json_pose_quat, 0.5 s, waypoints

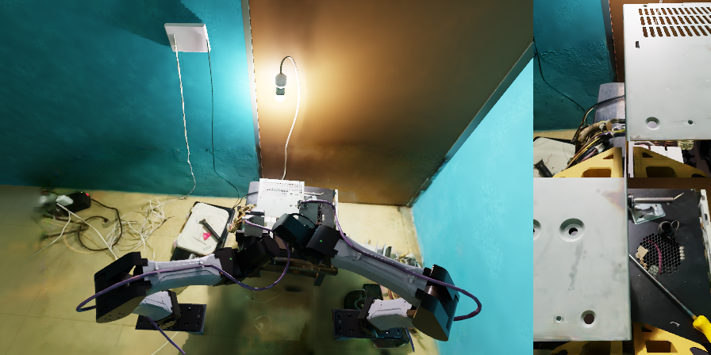R 252 -97 189, 69 -3 -72, -5 -100 0, 1. L 264 50 188, 95 -4 -32, -5 -100 -1, 1. Camera -112 8 999, 55 1 -83, 3 -100 1
{"right": {"position": [0.252, -0.097, 0.189], "rotation": [0.009, 0.928, -0.023, 0.372], "gripper": 0.001}, "left": {"position": [0.264, 0.050, 0.188], "rotation": [0.011, 0.813, -0.022, 0.582], "gripper": 0.001}}

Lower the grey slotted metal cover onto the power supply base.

{"right": {"position": [0.251, -0.098, 0.189], "rotation": [0.009, 0.930, -0.018, 0.368], "gripper": 0.000}, "left": {"position": [0.252, 0.054, 0.189], "rotation": [0.009, 0.814, -0.024, 0.581], "gripper": 0.034}}
